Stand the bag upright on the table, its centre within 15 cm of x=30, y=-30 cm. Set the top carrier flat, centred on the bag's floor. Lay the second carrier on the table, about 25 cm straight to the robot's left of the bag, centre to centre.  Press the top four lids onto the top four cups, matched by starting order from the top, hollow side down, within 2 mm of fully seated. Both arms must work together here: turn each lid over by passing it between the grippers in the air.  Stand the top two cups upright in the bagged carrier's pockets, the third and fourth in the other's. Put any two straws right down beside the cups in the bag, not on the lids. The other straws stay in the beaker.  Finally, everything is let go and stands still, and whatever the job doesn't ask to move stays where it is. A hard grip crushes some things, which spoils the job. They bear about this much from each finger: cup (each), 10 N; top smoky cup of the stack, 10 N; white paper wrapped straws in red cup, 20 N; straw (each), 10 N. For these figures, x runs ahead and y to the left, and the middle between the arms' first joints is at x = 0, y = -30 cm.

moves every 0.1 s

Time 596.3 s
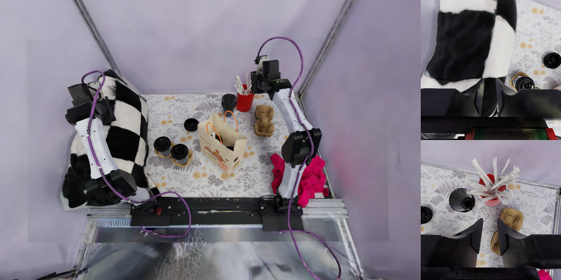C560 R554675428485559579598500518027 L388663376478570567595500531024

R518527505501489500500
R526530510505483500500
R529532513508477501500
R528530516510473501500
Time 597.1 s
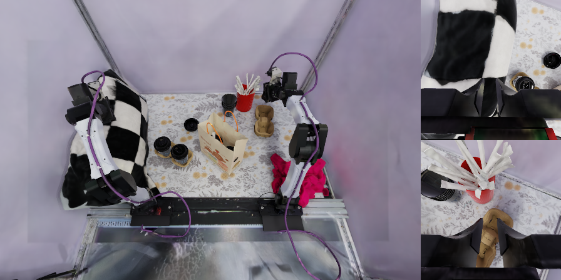C560 R570694433466556575591501541027 L388663376478570567595500531024

R481524520502493500500
R484516517503495500500
R487507513503496500500
R489502512504496500500
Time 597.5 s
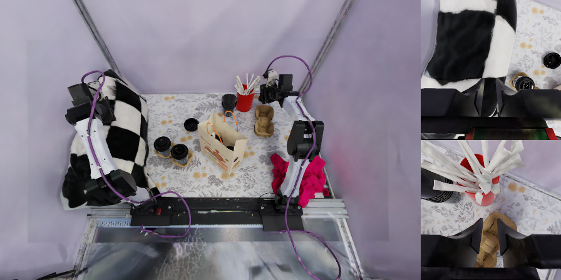C560 R568699436464556575590501543027 L388663376478570567595500531024

R490503510503496500500
R491504509502497500500
R491504508502497500500
R491505508502497500500
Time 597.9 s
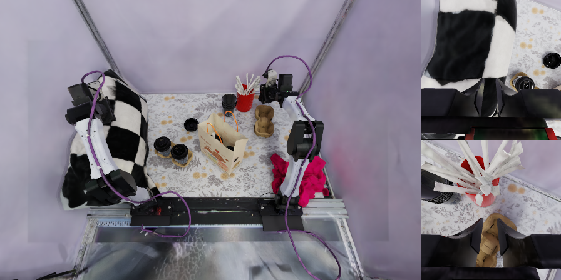C560 R567699436463555575590501543027 L388663376478570567595500531024

R492504507502497500500
R494501506
R497497504
R500494503
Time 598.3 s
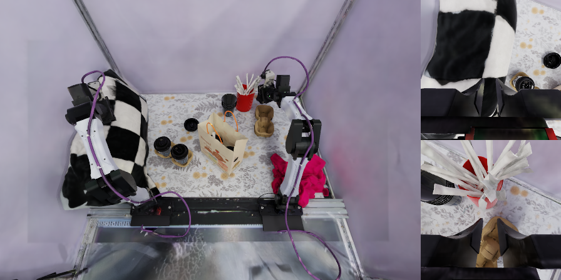C560 R565701438462555574589501546027 L388663376478570567595500531024

R501496501
hold
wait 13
R498500497499501499500
R496499496499503498500
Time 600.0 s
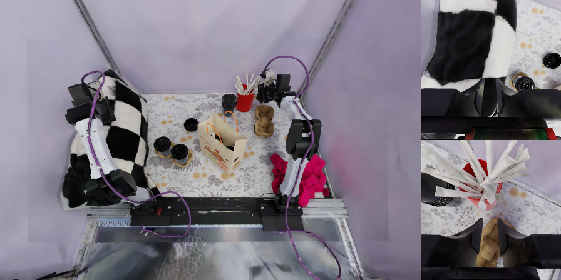C560 R565700439462554575589500546027 L388663376478570567595500531024

R492498493498507494500
R487497489497511491500
R481494485497516488500
R479490483497520486500
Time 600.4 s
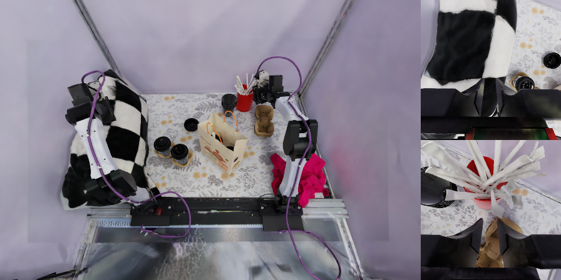C560 R559701437470558576591493541027 L388663376478570567595500531024

R483488486497522486500
R488490490497524485500
R493492495496525486500
R496490500498525486500
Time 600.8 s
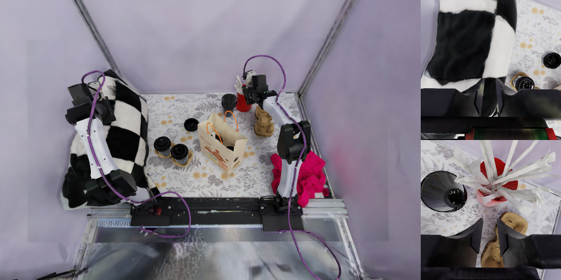C560 R550696434490562578594481528027 L388663376478570567595500531024

R497496503498522488500
R500510500495520488500
R504516497493517490500
R507513497494514492500
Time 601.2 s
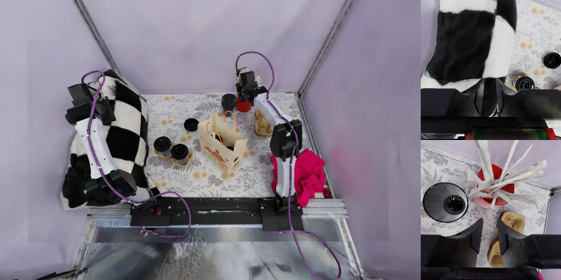C560 R546695435505563578595473516027 L388663376478570567595500531024

R509508497496511495500
R509504497498508496500
R507504498499507497500
R505504499499506498500
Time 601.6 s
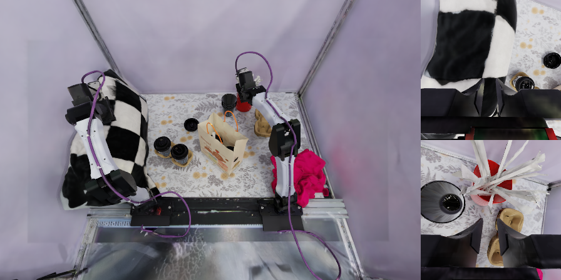C560 R548696435510564576595471512027 L388663376478570567595500531024

R504504499499505498500
R503504500499504498500
R501504500
R500503500
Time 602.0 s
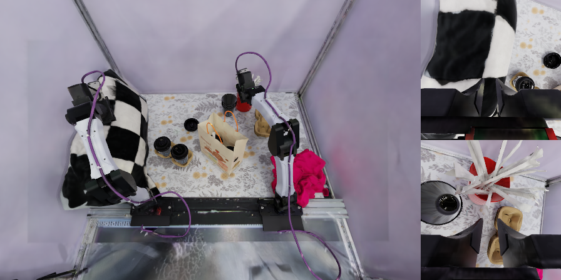C560 R548697434514564575595469509027 L388663376478570567595500531024

hold
hold
R500498501
hold
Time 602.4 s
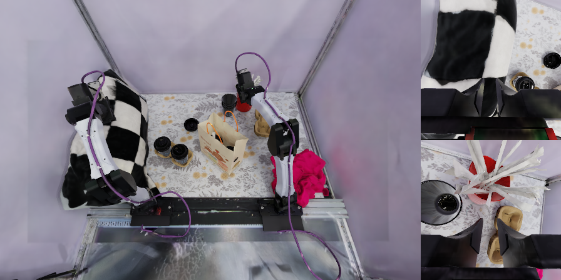C560 R549697434515564575595469508027 L388663376478570567595500531024

hold
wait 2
R500500502500499500495
R499500503500499500495
R498501506
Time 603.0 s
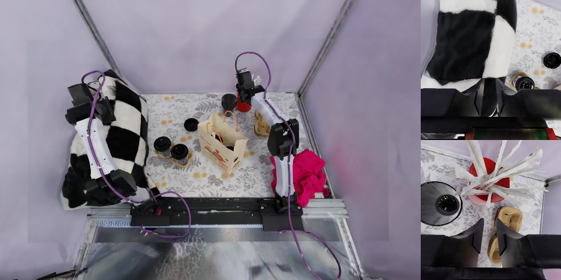C560 R548696435515564576595469508024 L388663376478570567595500531024

R498503508
R498503510
R498503511
R498500513
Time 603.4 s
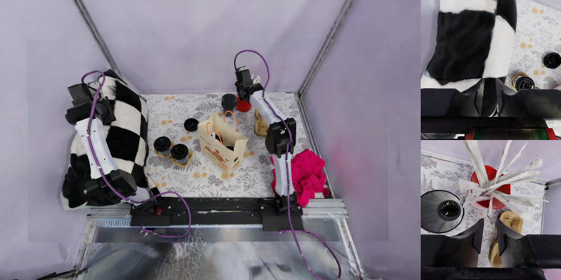C560 R547696439514563576595469508023 L388663376478570567595500531024

R499498513
R500499509
R501502505497499499500
R502505500496499499495
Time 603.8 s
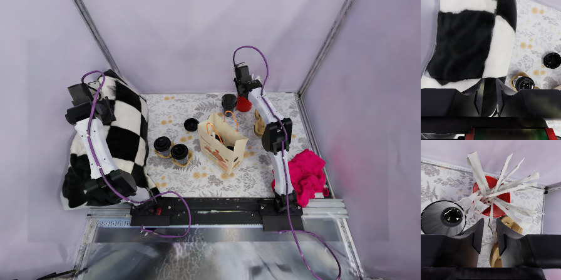C560 R546694443514562577595469507023 L388663376478570567595500531024

R501506498497499499495
R501505498497499499494
R501505498498499499494
R502504498498499500495
